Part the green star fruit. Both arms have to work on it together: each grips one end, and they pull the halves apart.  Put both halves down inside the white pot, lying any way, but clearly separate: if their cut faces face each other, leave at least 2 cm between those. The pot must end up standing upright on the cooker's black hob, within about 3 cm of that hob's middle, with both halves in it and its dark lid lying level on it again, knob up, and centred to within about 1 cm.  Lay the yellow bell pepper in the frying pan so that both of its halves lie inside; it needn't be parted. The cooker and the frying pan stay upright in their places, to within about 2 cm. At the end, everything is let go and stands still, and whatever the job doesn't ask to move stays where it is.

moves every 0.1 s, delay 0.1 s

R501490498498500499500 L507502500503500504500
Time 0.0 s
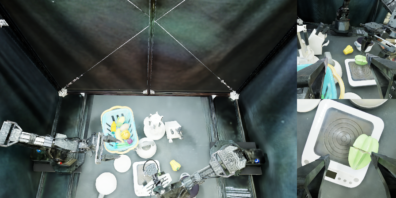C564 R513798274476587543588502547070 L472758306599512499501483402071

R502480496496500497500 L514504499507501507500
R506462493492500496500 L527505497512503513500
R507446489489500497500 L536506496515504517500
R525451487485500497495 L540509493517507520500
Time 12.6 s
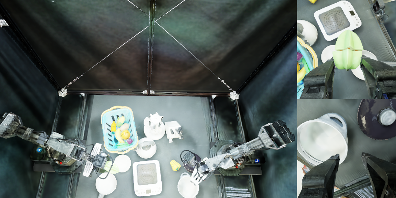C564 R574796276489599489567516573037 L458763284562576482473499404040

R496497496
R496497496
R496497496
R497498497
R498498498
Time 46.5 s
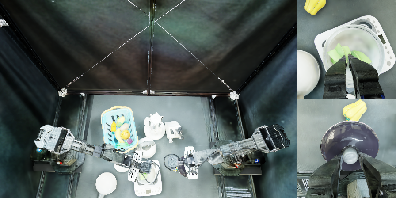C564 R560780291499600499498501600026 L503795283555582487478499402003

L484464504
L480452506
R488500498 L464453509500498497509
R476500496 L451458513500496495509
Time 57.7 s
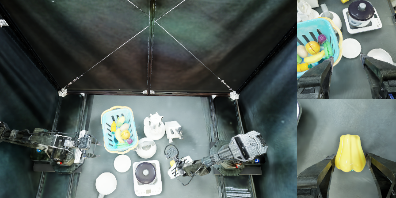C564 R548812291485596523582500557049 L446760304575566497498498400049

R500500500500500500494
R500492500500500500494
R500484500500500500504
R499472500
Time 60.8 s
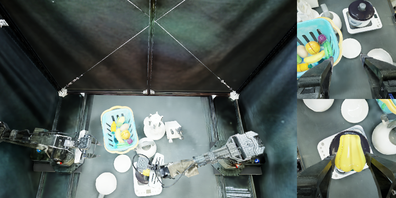C564 R504773283450586509526505597049 L446760304575566497498498400049

R426502482502479509500
R427507483502477510500
R428511482501476510500
R435525485500484507500
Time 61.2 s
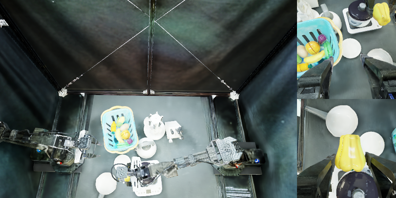C564 R474775277440579494491500600049 L446760304575566497498498400049

R441536487498493505500
R453548490498498503500
R463553490
R473546494
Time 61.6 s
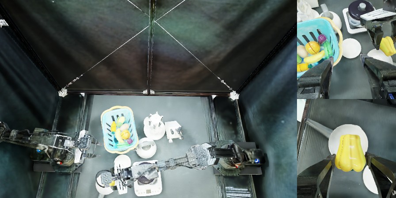C564 R456788274437577488480499598049 L446760304575566497498498400049

R479538495
R485526496
R489521497
R492514498
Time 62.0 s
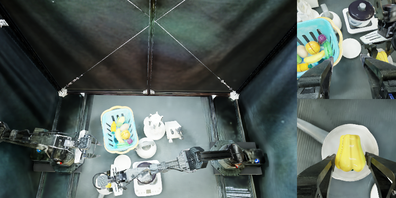C564 R449806272438577488480499598049 L446760304575566497498498400049

R494513498
R495505498
R496498499
R497494499
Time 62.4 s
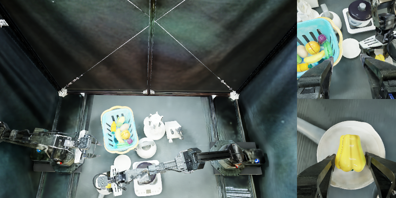C564 R448812272437577488480499598049 L446760304575566497498498400049

R497495499
R498495499
R497494499
R498495499
R498496500
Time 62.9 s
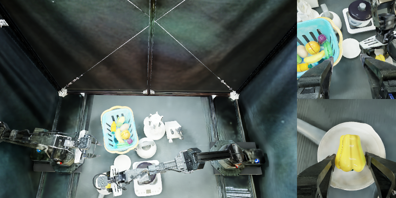C564 R448812272437576487480500598049 L446760304575566497498498400049

R499496500500500500514
R499496500500500500512
R499498500500500500508
hold
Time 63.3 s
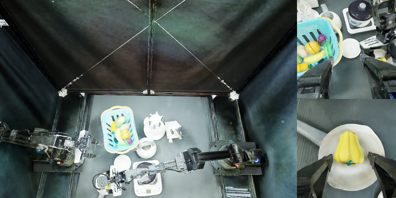C564 R447811271436576487480500598060 L446760304575566497498498400049

hold
hold
hold
hold
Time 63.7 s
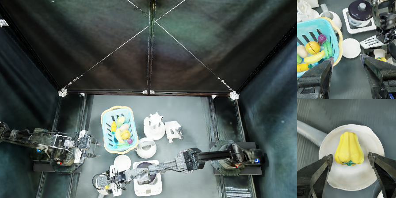C564 R447810272436576487480500598060 L446760304575566497498498400049

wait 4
R501489501
R501477501
R504455500
R506434501
R519419503499500504500
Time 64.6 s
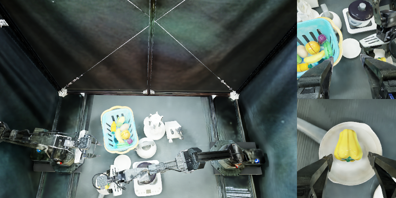C564 R449806272439578487480500598060 L446760304575566497498498400049

R532418506499500503500
R541427508
R543435509
R537451507
